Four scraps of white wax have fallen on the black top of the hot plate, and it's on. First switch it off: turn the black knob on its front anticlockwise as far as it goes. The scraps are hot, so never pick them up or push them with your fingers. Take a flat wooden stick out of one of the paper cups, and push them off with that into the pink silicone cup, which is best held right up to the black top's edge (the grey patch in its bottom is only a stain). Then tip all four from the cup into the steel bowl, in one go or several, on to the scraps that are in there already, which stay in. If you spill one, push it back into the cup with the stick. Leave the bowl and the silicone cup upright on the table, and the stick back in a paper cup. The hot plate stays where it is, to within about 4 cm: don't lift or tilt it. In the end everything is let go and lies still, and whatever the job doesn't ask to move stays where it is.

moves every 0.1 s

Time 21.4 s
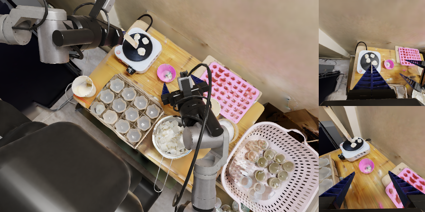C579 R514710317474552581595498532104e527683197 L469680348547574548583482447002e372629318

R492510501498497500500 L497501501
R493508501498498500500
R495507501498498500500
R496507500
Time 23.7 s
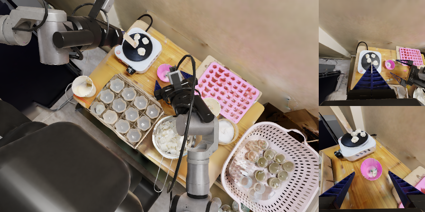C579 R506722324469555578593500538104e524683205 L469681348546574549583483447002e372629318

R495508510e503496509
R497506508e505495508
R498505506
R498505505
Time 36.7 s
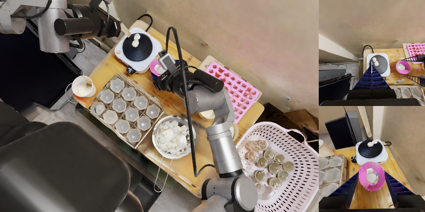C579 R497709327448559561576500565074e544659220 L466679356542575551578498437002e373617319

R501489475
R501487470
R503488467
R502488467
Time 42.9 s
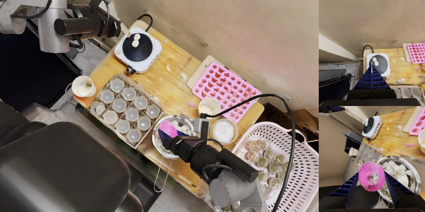C579 R504696268446560559578563507074e553645165 L466679356542575551578498437002e373617319

R496502529509488488500
R499501522504495494500
R499501522505495494500
R497504530507492490500
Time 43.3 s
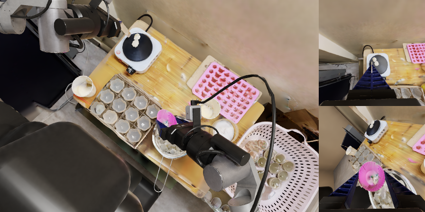C579 R502696279447561558583551522074e555651176 L466679356542575551578498437002e373617319

R498502521504494494500
R498502520504494494500
R498504530507492490500
R498501521505495494500
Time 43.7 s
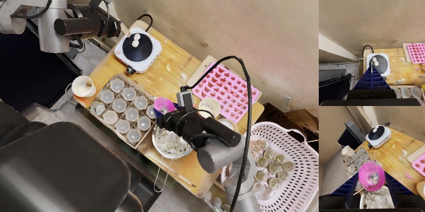C579 R500697289447562558585539535074e555655188 L466679356542575551578498437002e373617319

R499503521503495494500
R498506530505492490500
R498503523504495494500
R499506521503496494500
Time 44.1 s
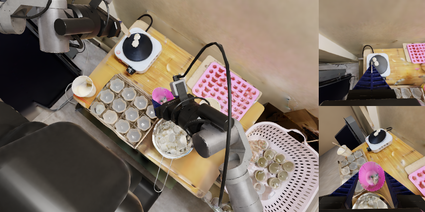C579 R499698298449564557585528545074e553656198 L466679356542575551578498437002e373617319

R499509530504493490500
R498506526503494492500
R500509525502496492500e490505526 L499501496
R500514530502495490500e487505532 L499502493
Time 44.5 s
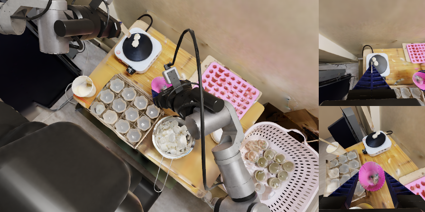C579 R499701308452567556583515553074e551657208 L466678356543575551578498437002e373617319

R498512529501495492500 L498503493
R501514529500496491500 L499507496500497500499
R501517531500496490500 L499511499500495500499
R500516529500496491500 L500512498499495501499
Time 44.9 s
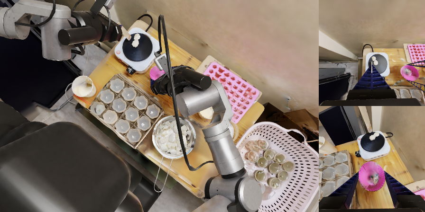C579 R497708322457573553579502561074e544657224 L466682354540575553581498441002e374620319

R500517529500497491500 L500510498499497501499
R499518531500497492500 L502507498
R498514524500498494500 L501505500
R497513520499500497500 L507504493
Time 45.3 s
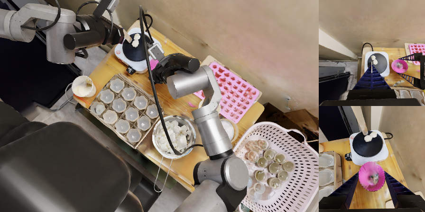C579 R496713332462577552577494564074e537655234 L467684353539575553582498442002e375622320

R494513520 L512502489
R496509513 L511500491
R501504504 L510500492
L511501491
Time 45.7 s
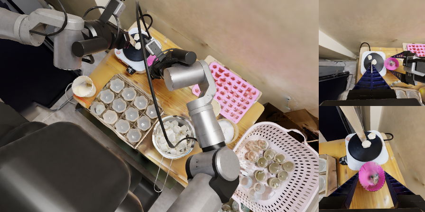C579 R494717337463577551576494564074e532655239 L472684349539575554582498443002e381627323

L511501490
L506500495
L505500495
L505500495
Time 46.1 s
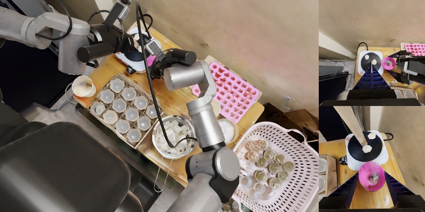C579 R494717337463577551576494564074e532655239 L475685346539575553582498443002e385629324

L506500495
L505500496
L505500495
L505500495
